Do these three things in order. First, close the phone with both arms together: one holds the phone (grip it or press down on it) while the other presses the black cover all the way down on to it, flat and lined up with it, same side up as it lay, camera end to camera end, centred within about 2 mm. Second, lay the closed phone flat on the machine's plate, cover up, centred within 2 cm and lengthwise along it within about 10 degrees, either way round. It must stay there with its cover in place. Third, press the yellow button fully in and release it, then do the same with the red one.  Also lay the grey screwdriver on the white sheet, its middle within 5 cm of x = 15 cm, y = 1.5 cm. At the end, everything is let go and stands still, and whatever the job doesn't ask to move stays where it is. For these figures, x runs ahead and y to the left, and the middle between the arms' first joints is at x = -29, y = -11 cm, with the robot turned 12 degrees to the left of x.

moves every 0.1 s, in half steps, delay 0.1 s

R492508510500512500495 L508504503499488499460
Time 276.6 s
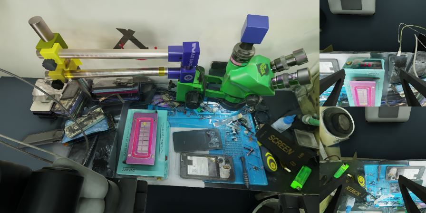C560 R564604244498600500400498507089e620548181 L471604251496600501400496505089e410543195

R482512522500524500495 L518508505497478497460
R469524531500540503500e486526515 L524510508497472497460
R462530542500550503500e482530519 L528514507497470497460e505492512
R463526552501554501500 L528514507497468497463e504486513
R460524555503554503500 L523504517500468497479
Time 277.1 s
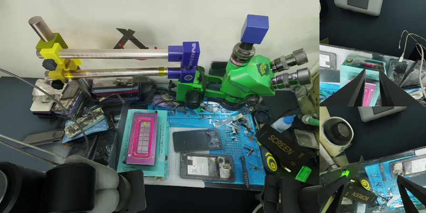C560 R560611251500600499407501538084e617554183 L476607253498600498402497483011e411545196

R455530549503554503500e465548526 L523504520500468497500
R455534543500554503500e464536532 L529510509496470496500e509504513
R459526550501552501500 L529512506496470496500e509496516
R461520559504554502500 L526504517500470497500
R452526548500552503500e450532543 L523506522500468497500
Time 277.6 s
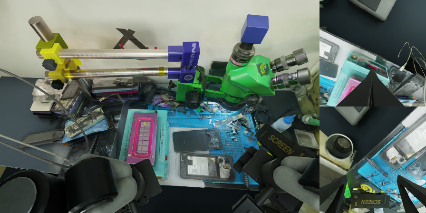C560 R552620263502600500438501578084e607566189 L482608257501600496410499456000e413545199

R452530546500554503500e451520550 L528514510496468496500e513508515
R462520556504554502500 L526514508497468497500e512498519
R459514559505554503500 L525506518500470497500
R449522557503544503500e435510559 L526504523502468496500
R442530558500534503500e431496567 L528510513497468497500
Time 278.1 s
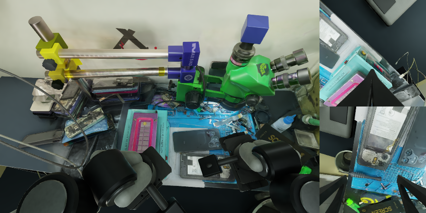C560 R543629274502600499482501598084e592574199 L488610261504600497427501432000e417548203

R442520579503518503500 L528514507496470498500e519498524
R434516589504504504500 L528514507496470496500e517490528
R444512572e436478558 L522504521500468497500
R459506553e456470547 L526502523502468496500
R478502538 L522510507497478497500e516496521
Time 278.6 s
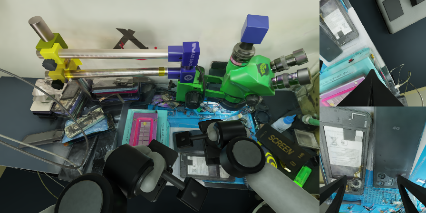C560 R532638290501600499494501600084e576573213 L494612265508600496449501414000e421550207

R484510527 L514508501499486499500e510480520
R485506513 L505498509503492500500
R491496508e495490510 L500498508
R493492507e500490508
R497492508 L500504500
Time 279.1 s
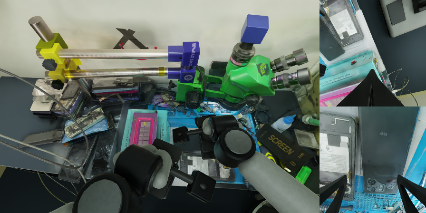C560 R530640294501600499493501600084e572570217 L497613265508600496457500410000e423550210

R496496504
R496498501
hold
hold
hold
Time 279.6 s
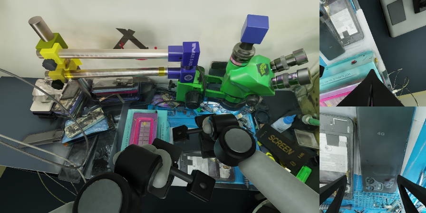C560 R530639294501600499493501600084e572570218 L497613265509600497457501410000e423550210

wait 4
R499504511
R499508520
R496508517
R499504517
R499506514500502500500e489484515
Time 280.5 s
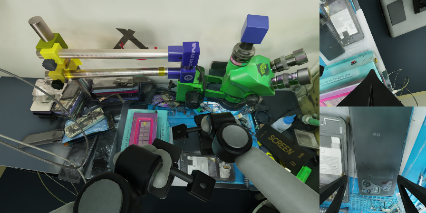C560 R530641296501600499493501600084e570569219 L497613265509600496457500410000e423550210

R499508511e491484514
R498502510
R493504504
R497508503
R500510500
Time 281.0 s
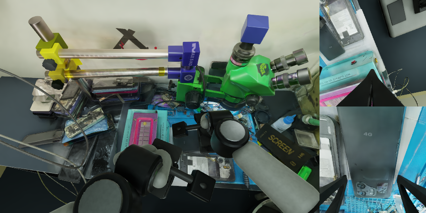C560 R530643298501600499495501600084e568567221 L497613265509600496457501410000e423550210

R500508500
R499504501
R499504501
hold
hold
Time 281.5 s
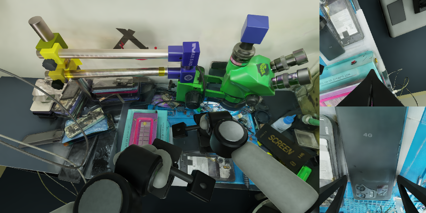C560 R530644299501600499494501600084e567567221 L497613265509600496457501410000e423550210

hold
hold
hold
hold
R501500499500500500486
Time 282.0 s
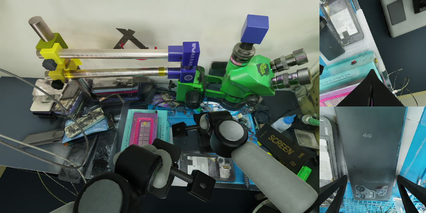C560 R530644299501600499494501600084e567567221 L497613265509600496457501410000e423550210

R501500499500500500486
R501500499500500500493
hold
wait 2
R501480489500500500506
R503460476
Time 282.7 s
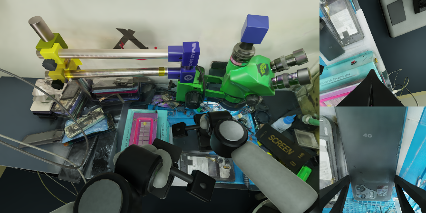C560 R529643298500600499494501600075e568567221 L497613265509600496457501410000e423550210

R513468464501506499500
R521486460500512497500
R521498460499512499500e536492489
R513504461497508500500e530488495
R512498481499506499500
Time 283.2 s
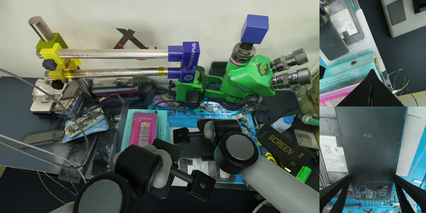C560 R530639289500600499501501600075e576568217 L497613265509600496457501410000e423550210

R510492493501506499500
R505494490501506499500
R505500485500506500500
R508502485e513486502
R508502488499504499500e511484503
